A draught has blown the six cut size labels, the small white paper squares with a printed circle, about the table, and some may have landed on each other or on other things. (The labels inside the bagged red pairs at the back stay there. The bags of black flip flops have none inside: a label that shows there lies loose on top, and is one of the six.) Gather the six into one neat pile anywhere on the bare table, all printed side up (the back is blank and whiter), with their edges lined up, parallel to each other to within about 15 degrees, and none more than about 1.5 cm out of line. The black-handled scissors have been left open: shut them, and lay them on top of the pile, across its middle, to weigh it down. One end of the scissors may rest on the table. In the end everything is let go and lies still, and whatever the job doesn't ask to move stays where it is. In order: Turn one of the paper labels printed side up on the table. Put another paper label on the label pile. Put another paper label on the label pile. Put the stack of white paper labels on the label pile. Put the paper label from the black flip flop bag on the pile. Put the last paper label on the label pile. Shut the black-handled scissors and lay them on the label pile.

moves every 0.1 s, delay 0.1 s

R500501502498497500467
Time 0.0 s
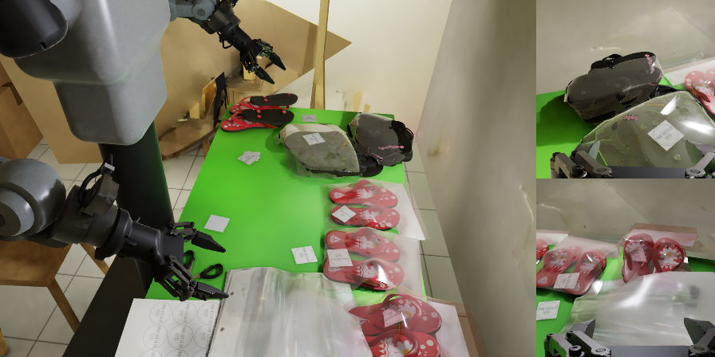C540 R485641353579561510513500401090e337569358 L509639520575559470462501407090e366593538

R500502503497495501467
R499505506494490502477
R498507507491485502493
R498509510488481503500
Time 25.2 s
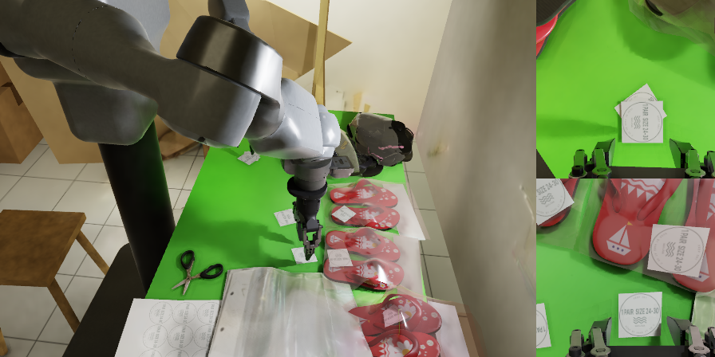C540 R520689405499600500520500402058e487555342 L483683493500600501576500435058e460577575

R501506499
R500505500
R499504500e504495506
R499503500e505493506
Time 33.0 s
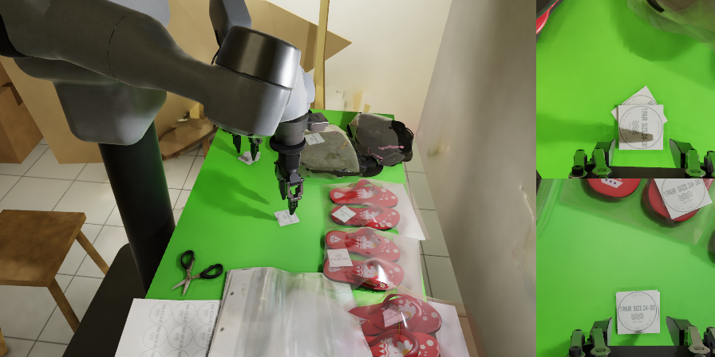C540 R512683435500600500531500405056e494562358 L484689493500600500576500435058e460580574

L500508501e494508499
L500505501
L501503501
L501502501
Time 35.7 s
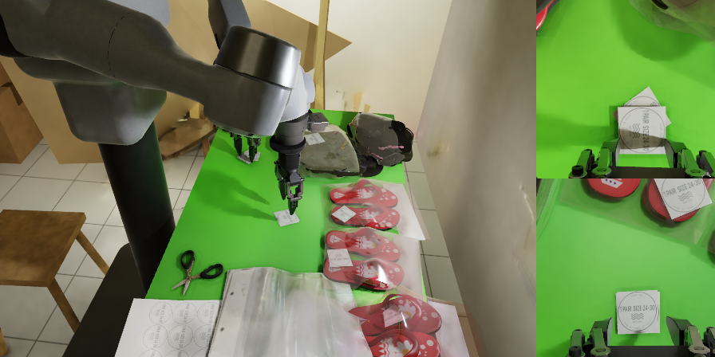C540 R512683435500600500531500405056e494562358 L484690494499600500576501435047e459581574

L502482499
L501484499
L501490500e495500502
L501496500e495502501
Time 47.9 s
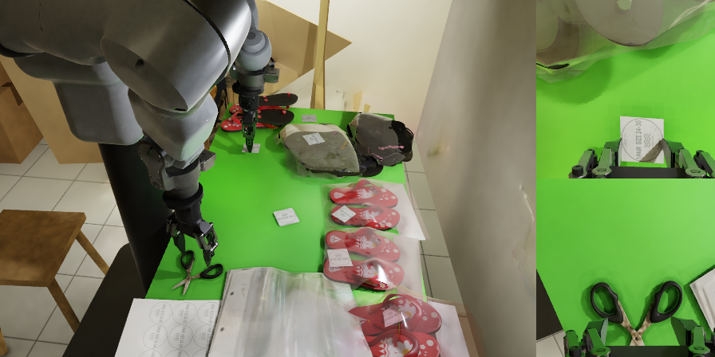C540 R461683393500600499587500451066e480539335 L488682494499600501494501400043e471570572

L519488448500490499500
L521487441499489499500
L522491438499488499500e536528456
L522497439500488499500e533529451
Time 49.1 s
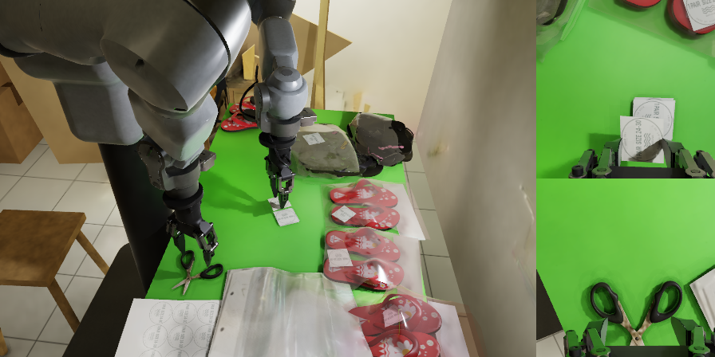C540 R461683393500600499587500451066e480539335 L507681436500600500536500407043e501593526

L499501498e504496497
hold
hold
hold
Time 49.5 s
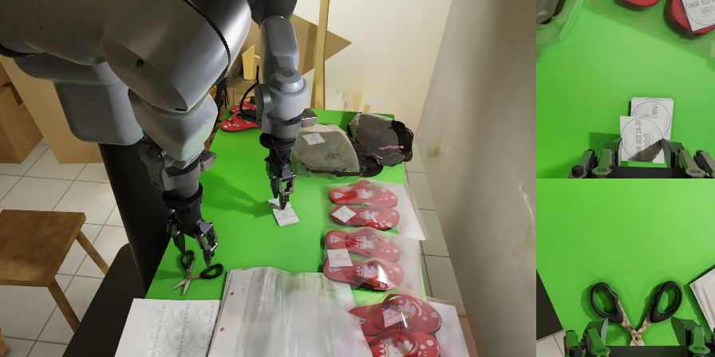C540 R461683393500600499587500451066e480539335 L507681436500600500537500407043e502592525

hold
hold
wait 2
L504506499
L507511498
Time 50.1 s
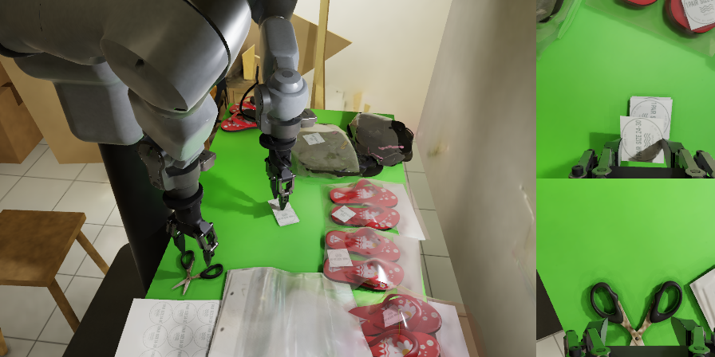C540 R461683393500600499587500451066e480539335 L507681435500600500537500407043e502592525

L509515499
L510517499
L507515500
L503512501
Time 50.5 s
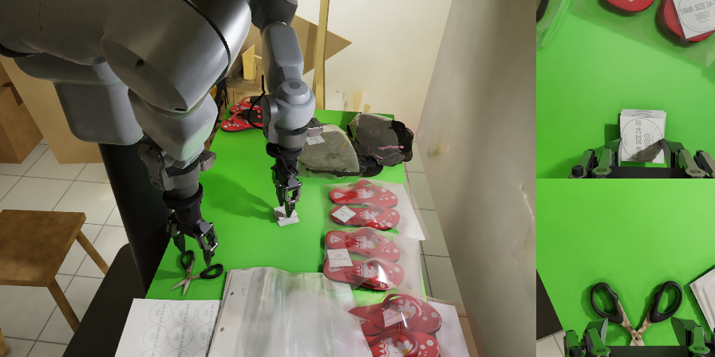C540 R461683393500600499587500451066e480539335 L511687434500600500537500407043e501594523

L500508500
L499505500
L499502500500500500514
L499501501500500500514
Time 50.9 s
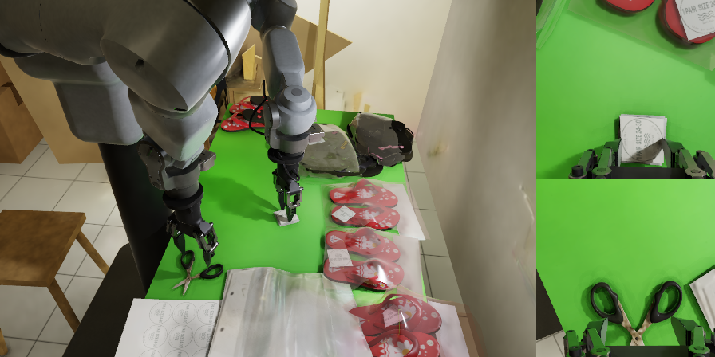C540 R461683393500600499587500451066e480539335 L511690434500600500537500407045e501595522

L499500500500501500510
hold
hold
hold
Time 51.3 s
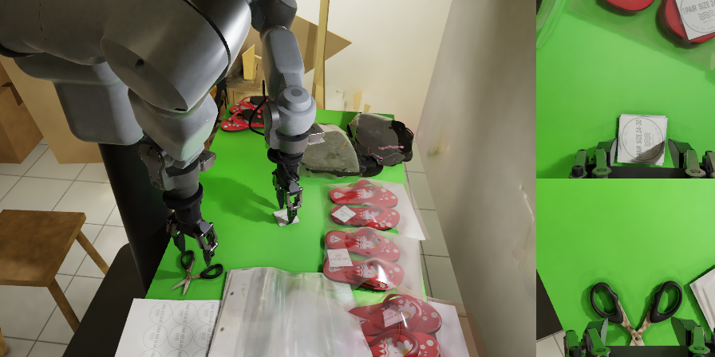C540 R461683393500600499587500451066e480539335 L511690434500600500537500407056e501594522

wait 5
L500496500
L500492500
L504484507
L507478514
L512472527
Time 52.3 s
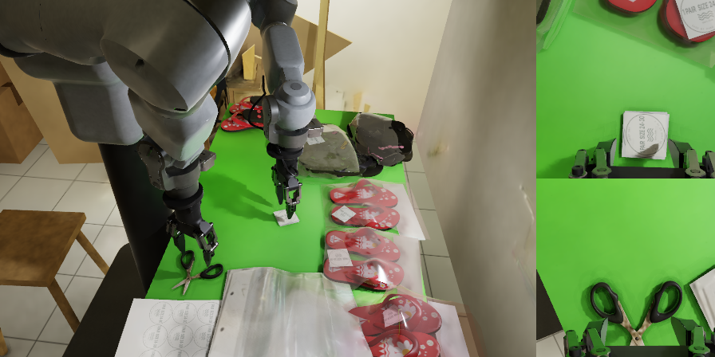C540 R461683393500600499587500451066e480539335 L511686436500600500536500407056e501592525

L514469536
L519470549500500498500
L520471554500501498500
L520475559501501499500
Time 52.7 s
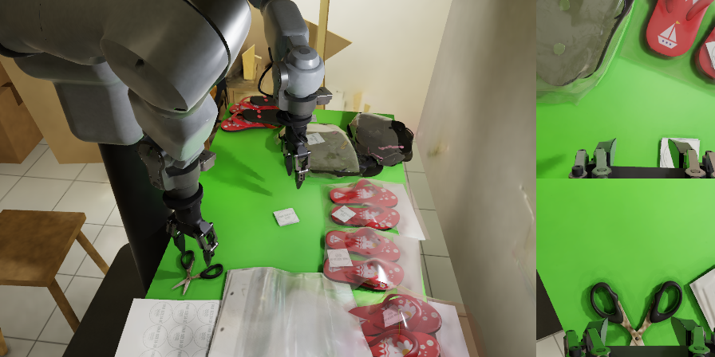C540 R461683393500600499587500451066e480539335 L517674453501600500536500407056e498584540

L523478559500501498500
L522484561
L522488562500500498500e468485538
L521491555e471489530
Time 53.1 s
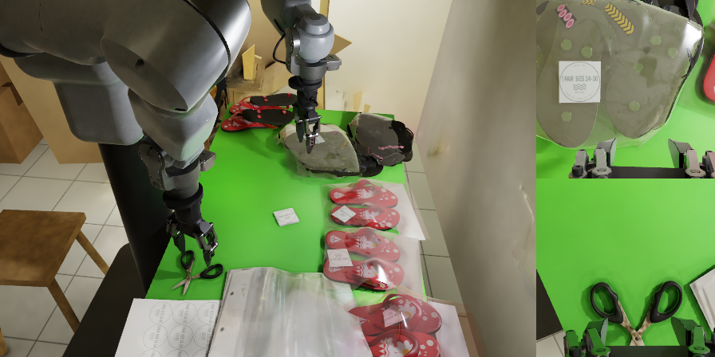C540 R461683393500600499587500451066e480539335 L526667478502600501533500406056e489574558

L517494548500500499500
L513496534
L510497525
L506498510
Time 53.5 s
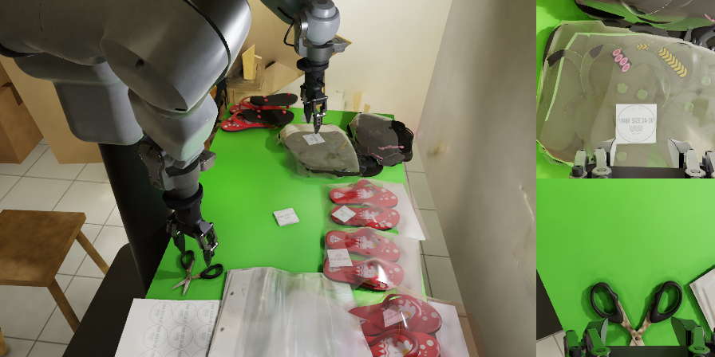C540 R461683393500600499587500451066e480539335 L531665495503600501532500405056e480570567

L504499505
L502499501
L502499500
L502499500
L502499501
L502499501
hold
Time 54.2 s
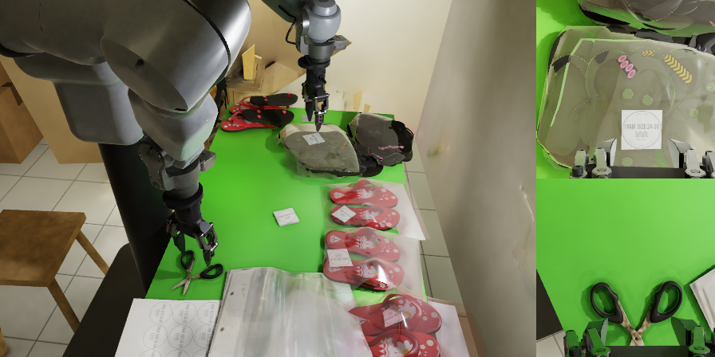C540 R461683393500600499587500451066e480539335 L532664497504600501533500405056e479570568

hold
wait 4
L500507499
L500514499
L498520499
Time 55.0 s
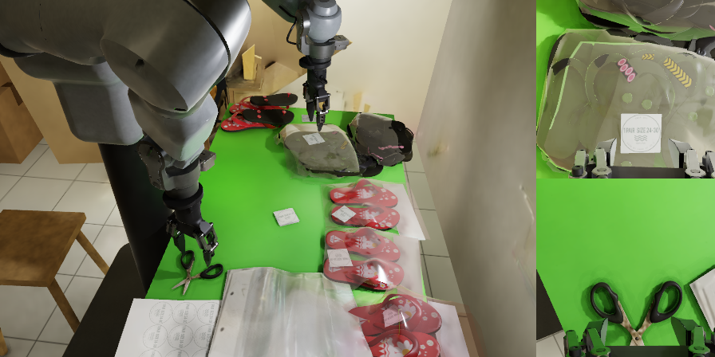C540 R461683393500600499587500451066e480539335 L533665497504600501533499406056e479570568

L497522499501501501500
L497519500
L498516499
L499511499
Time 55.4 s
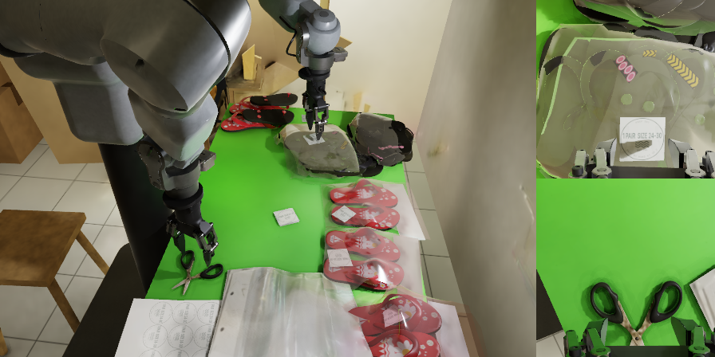C540 R461683393500600499587500451066e480539335 L533672497504600501533500405056e480572566

L498507499
L498504499
L498504499
L498503499
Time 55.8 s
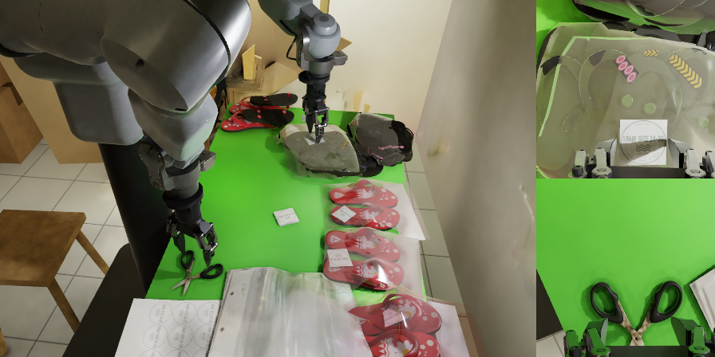C540 R461683393500600499587500451066e480539335 L533675497504600502533500405056e480573566

L498502499
L498502498
L498502498
L499501499
hold
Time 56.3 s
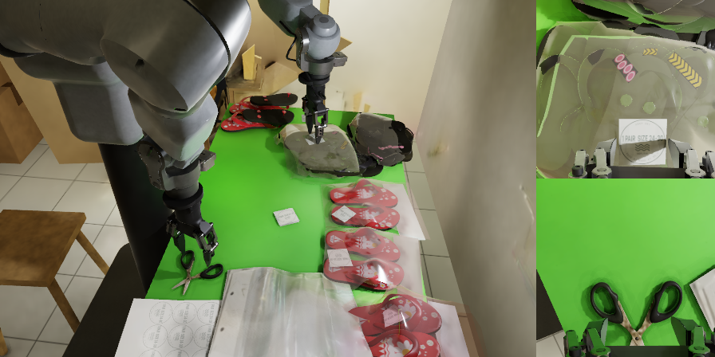C540 R461683393500600499587500451066e480539335 L533675497504600502532500405056e480573566

hold
L499501500500500501488
L499501500500500501488
L500500499500500500492
hold
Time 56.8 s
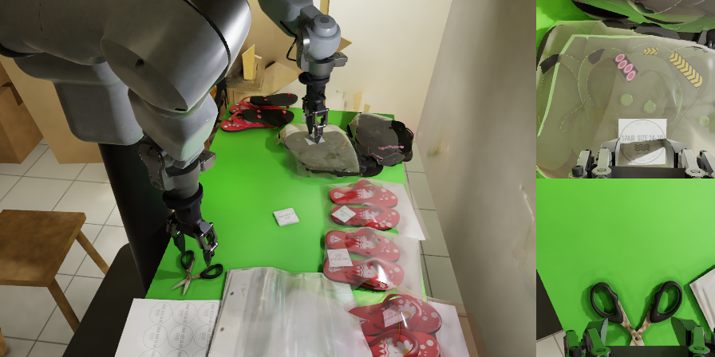C540 R461683393500600499587500451066e480539335 L533675497503600502532501405048e480573566

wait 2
L500497500
L500494500
L500487500
L501481501
L503480501
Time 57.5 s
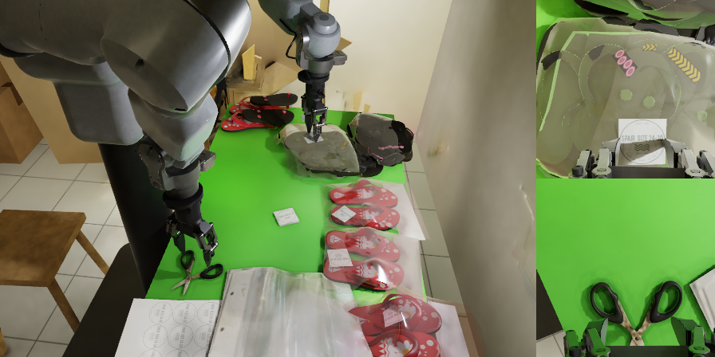C540 R461683393500600499587500451066e480539335 L532673497502600502532501405048e480573566

L503483501
L502490501
L502496501
L502498502
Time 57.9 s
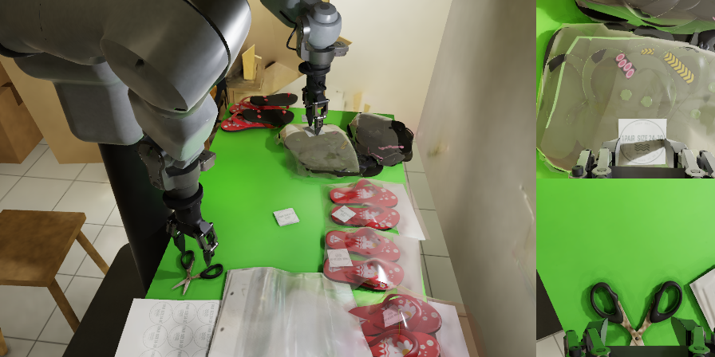C540 R461683393500600499587500451066e480539335 L532668497503600502532501405048e480571567

L502498502
L502498502
L501498502
L501498502
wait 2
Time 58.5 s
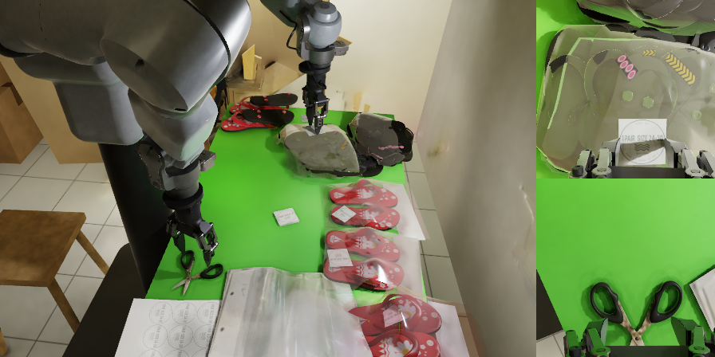C540 R461683393500600499587500451066e480539335 L532667497503600502532501405048e480571567

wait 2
L498499493
L496498487499501500500
L491495472498502499500
L488492463498502498500
L483491451498504498500
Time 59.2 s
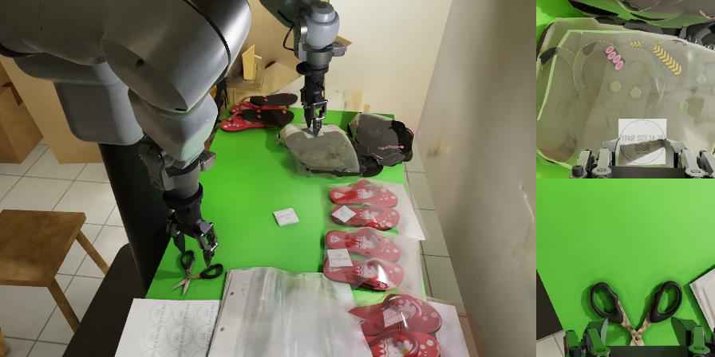C540 R461683393500600499587500451066e480539335 L530666490504600501532499405048e482572565

L481491446498504498500
L479496444498504499500
L479503447
L477514449500501501500
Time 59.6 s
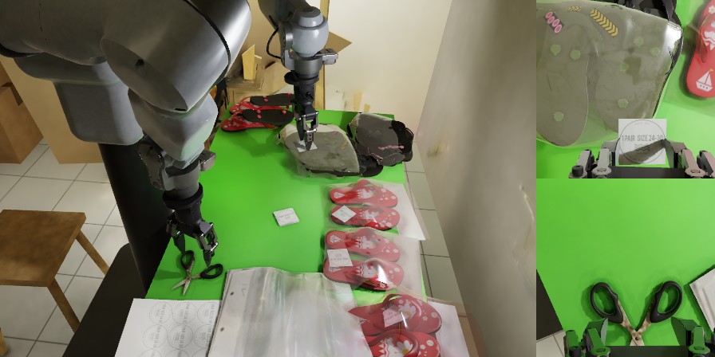C540 R461683393500600499587500451066e480539335 L523663469507600498528496404048e490577555

L476522451500500503500
L477528454501499504500
L479530455502498503500
L480528460502498503500
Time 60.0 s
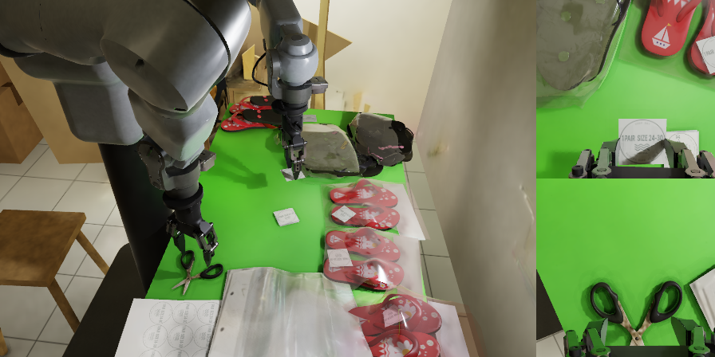C540 R461683393500600499587500451066e480539335 L514671449504600499529498404048e498585540

L482524466501498503500
L488518477e508506474
L492512484501499502500e507500481
L499506494
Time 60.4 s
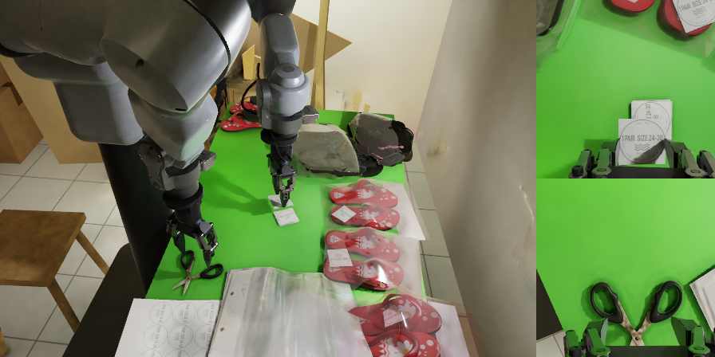C540 R461683393500600499587500451066e480539335 L507680436500600500531500405048e501591527

L501502498
hold
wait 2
L503506499
L506511498
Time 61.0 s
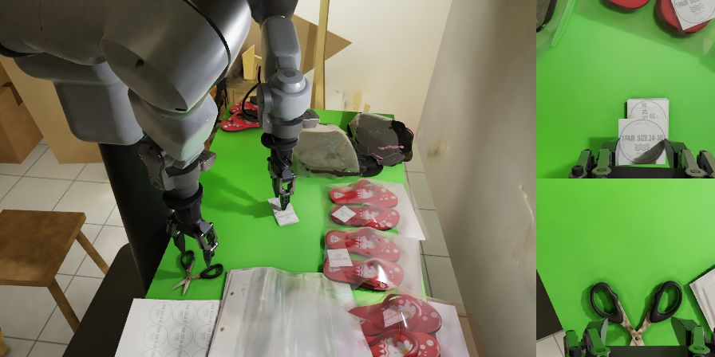C540 R461683393500600499587500451066e480539335 L508681435500600501531501405048e502592524

L508516498
L509518498
L506515499
L502512499
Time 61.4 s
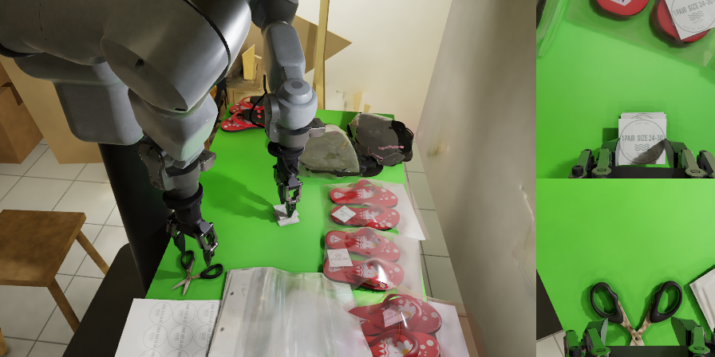C540 R461683393500600499587500451066e480539335 L511686434500600501532501405048e502593523

L499508499
L498506499
L499503498500501500510
L499501499500501500510
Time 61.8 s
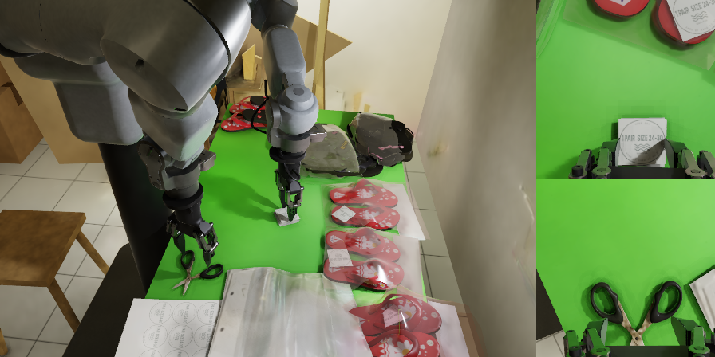C540 R461683393500600499587500451066e480539335 L512689435500600501532501405049e501594522

L499500499499501500507
hold
hold
hold
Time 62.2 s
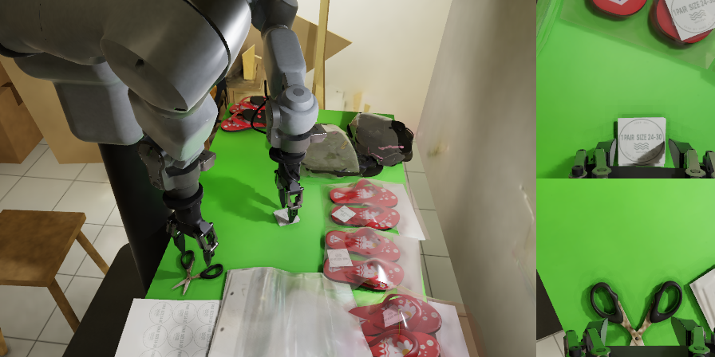C540 R461683393500600499587500451066e480539335 L512689434500600500531500405056e501594522

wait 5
L500497500
L500493500
L502485505
L505479509500501500500
L509474521499503500500
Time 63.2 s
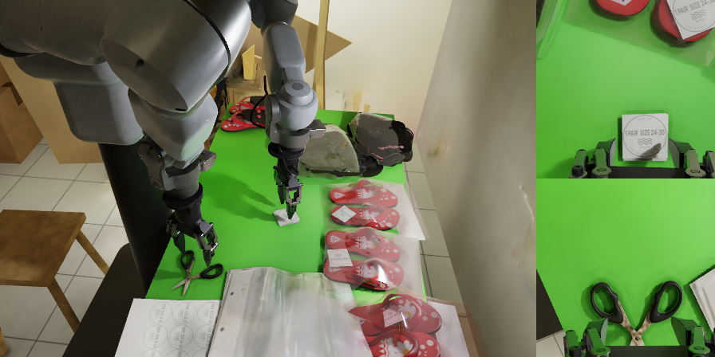C540 R461683393500600499587500451066e480539335 L511686436499600500530500405056e501592525

L512471531499504501500
L516471543499505501500
L518472548498507501500
L518476553498506501500
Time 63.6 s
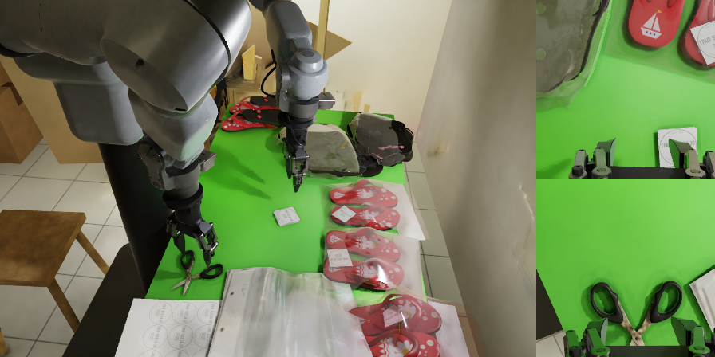C540 R461683393500600499587500451066e480539335 L516675451497600499523500403056e499584538

L518478553498505500500
L517484554498505499500
L516489555498504497500
L514494558499503496500e465486538
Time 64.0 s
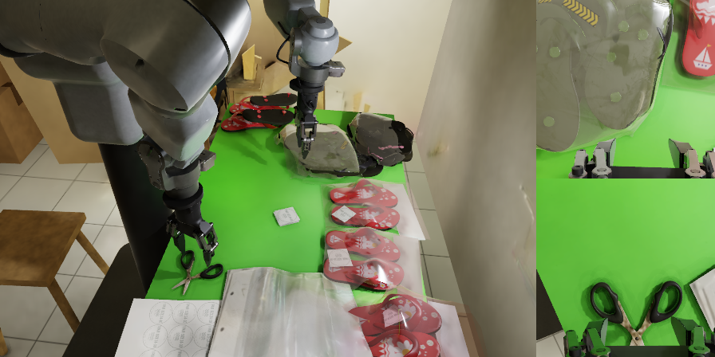C540 R461683393500600499587500451066e480539335 L523668474497600496514497401056e490574557

L512497559499503496500
L511499559499503496500
L511500561499503496500
L512501560499503496500
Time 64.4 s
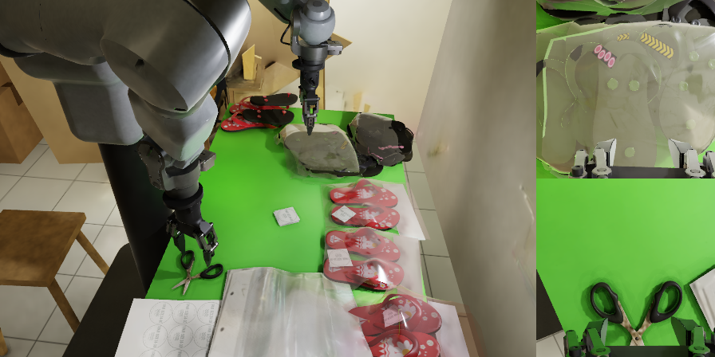C540 R461683393500600499587500451066e480539335 L528667498503600494508494400056e475567571

L512502561499502496500
L510508560500501498500
L508513563503501500500
L506521566505502502500e519453492
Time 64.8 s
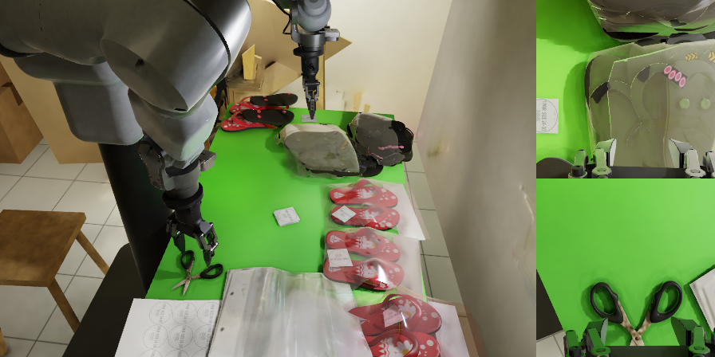C540 R461683393500600499587500451066e480539335 L532669520507599492503491400056e468555577

L506527571506501503500e524464486
L506526566507500504500
L505522555507500504500
L505515533504501502500
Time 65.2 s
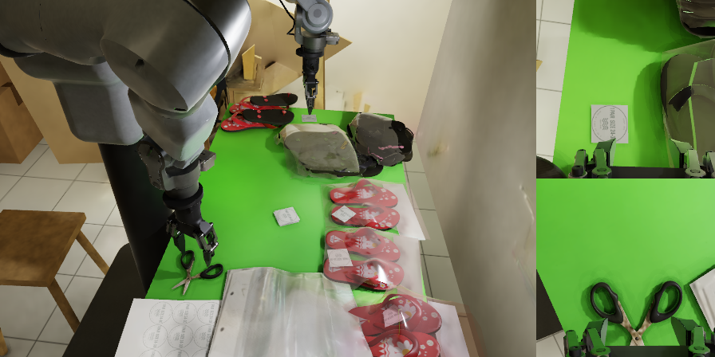C540 R461683393500600499587500451066e480539335 L533679543502600497501497400056e475543573

L502511524503500501500
L501505511e510495493
L502501504e509493494
L504498502
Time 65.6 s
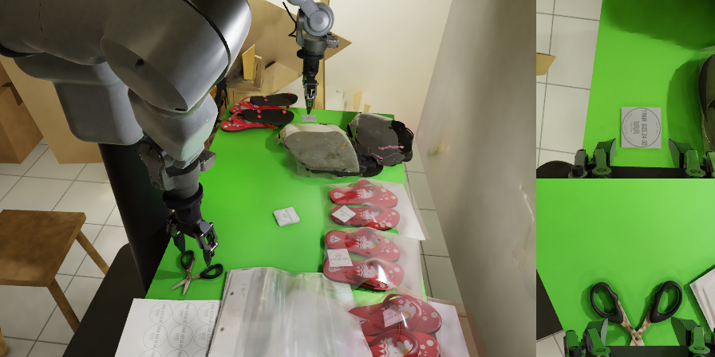C540 R461683393500600499587500451066e480539335 L533683551500600500501500400056e479542570

L503499501
L503499501
L503499501
L502499500
hold
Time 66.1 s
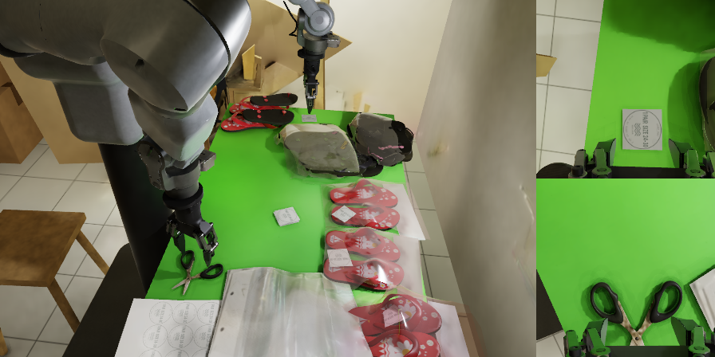C540 R461683393500600499587500451066e480539335 L534683551500600501501501400056e480542570

hold
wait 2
L501506500
L501511500
L499515500
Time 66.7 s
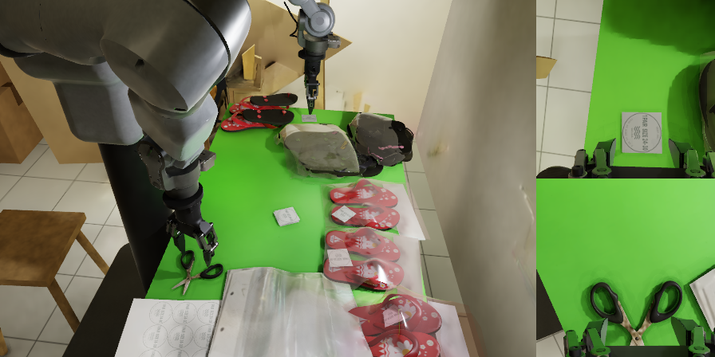C540 R461683393500600499587500451066e480539335 L535684551500600501501501400056e481542569

L500517500e521499484
L500515500e522496482
L499511505
L499508504
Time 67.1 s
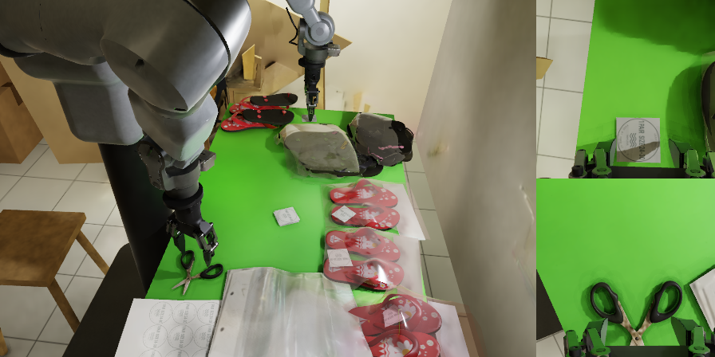C540 R461683393500600499587500451066e480539335 L535690550501600500501500400056e488542564

L498506502
L499503500e511494489
Le514492486
L499502501
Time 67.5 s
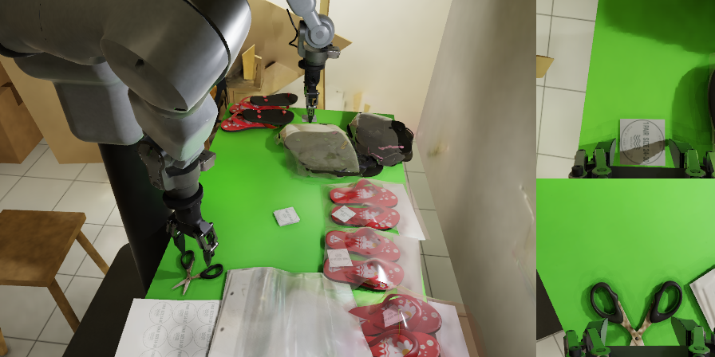C540 R461683393500600499587500451066e480539335 L535691551500600500501500400057e490542561

L497502502
L497501501
L497501501
L497502501
L497502501
L498501501
L498501501
L498501501
L498501501
L498501501
L498501501
L497501501
L497501501500500501485
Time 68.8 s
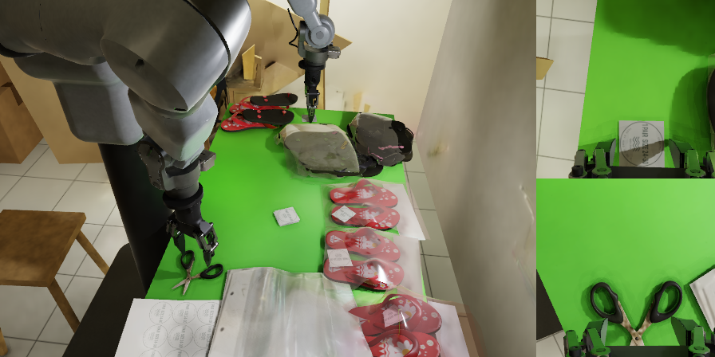C540 R461683393500600499587500451066e480539335 L535691551501600500501500400057e492541559

L498501501500500501485
L498502501500500501489
L498500500
L498500500
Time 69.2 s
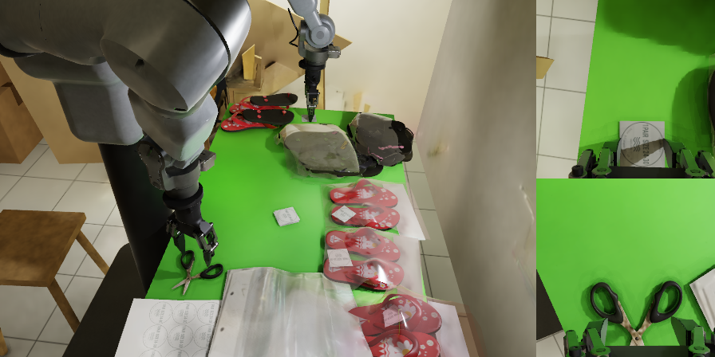C540 R461683393500600499587500451066e480539335 L535691551500600500501500400045e492540559

L498500500
L498497500500500500507
L498494500
L499487500
L500482500e501481496
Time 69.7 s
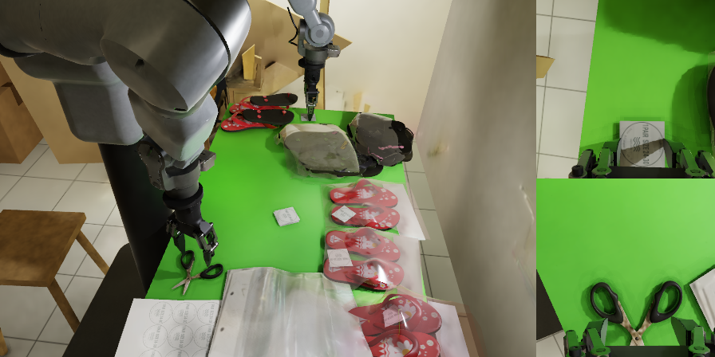C540 R461683393500600499587500451066e480539335 L535690551500600501501501400045e491539560

L501483499e504480492
L501485499
L500492499
L500497498
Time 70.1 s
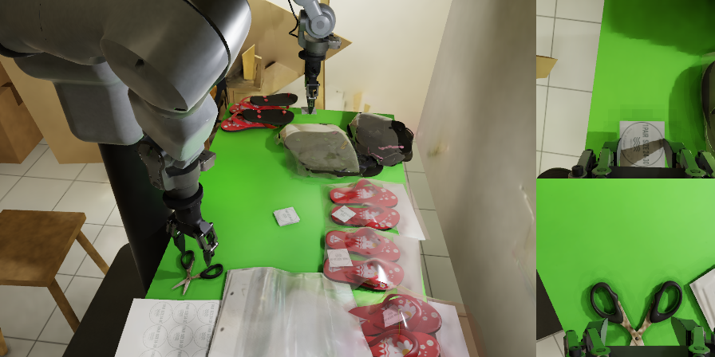C540 R461683393500600499587500451066e480539335 L535684551500600501501501400045e491533558

hold
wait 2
L498496493500502500500
L497493487500504500500
L494485473500509500500
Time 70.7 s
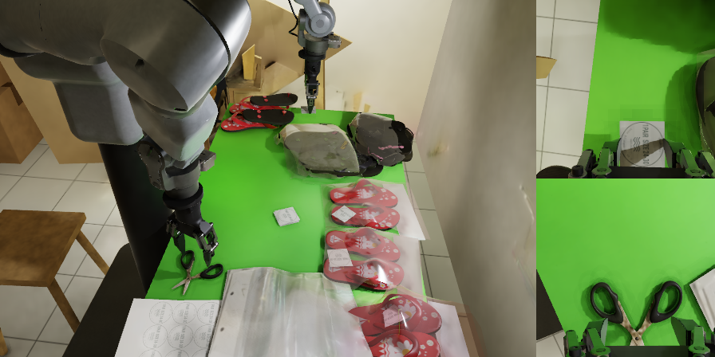C540 R461683393500600499587500451066e480539335 L534682550500600501499501400045e491531558

L493479462500512500500e508474482
L491473448499515500500e510468476
L487470445499518500500
L485474441499519500500
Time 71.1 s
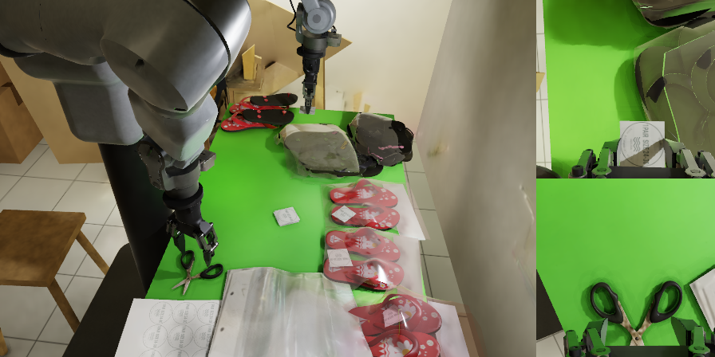C540 R461683393500600499587500451066e480539335 L531673534500600501481501402045e494522551

L486479439500519500500
L486486435499520501500e519482460
L486492434499520501500e522487455
L485497436500520500500
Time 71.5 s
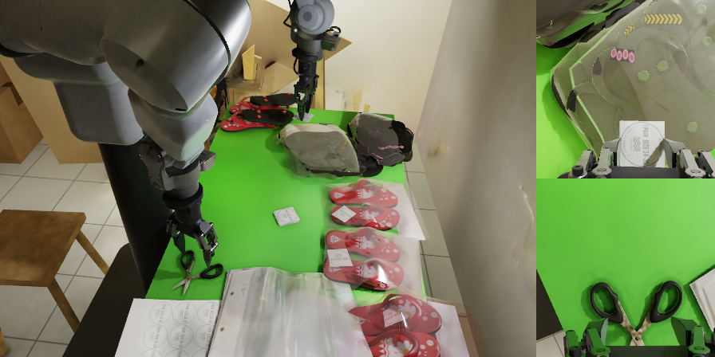C540 R461683393500600499587500451066e480539335 L526666509500600501454501411045e498514539

L483501435500520500500
L483504434499521501500
L484505435499520501500
L485511437500519500500e518512450
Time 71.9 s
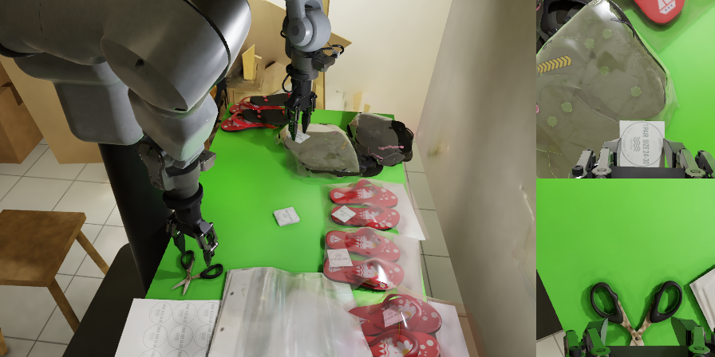C540 R461683393500600499587500451066e480539335 L521666482501600501431501428045e507514521

L485515437500520500500e517519451
L487520438499520500500
L488523439499519500500
L489522446500516501500
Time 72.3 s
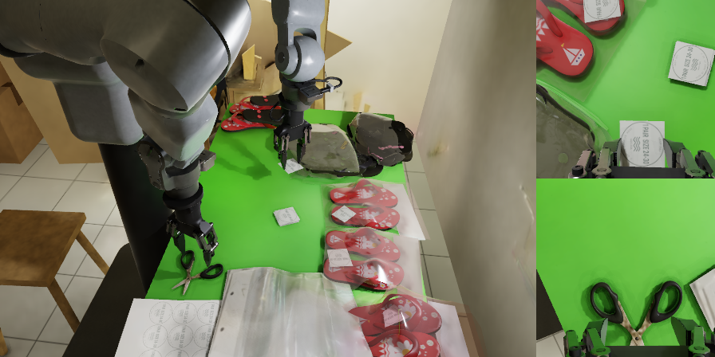C540 R461683393500600499587500451066e480539335 L515673457501600501413501451045e513522502

L491519452500514501500e508535476
L496513466499509499500e506530492
L495509475498505500500
L499504488500503500500
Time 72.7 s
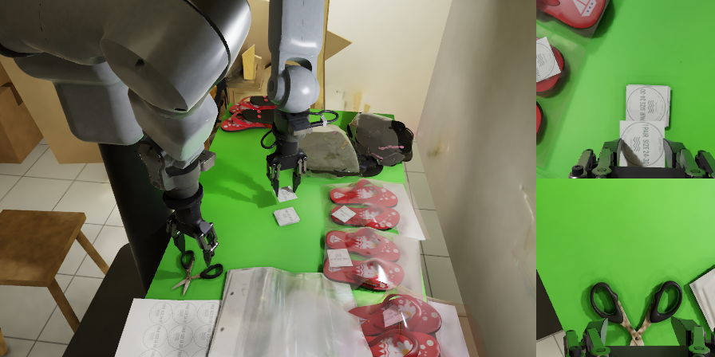C540 R461683393500600499587500451066e480539335 L511679441500600500406500467045e516533491

L500501494
hold
hold
hold
